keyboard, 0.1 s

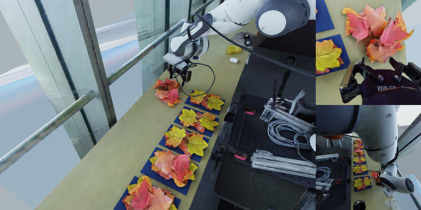R 111 652 905, -16 99 -4, -72 -9 69, 90. Camera 682, 0 68 73, 100 0 0

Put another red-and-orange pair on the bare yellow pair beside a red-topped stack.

> f2
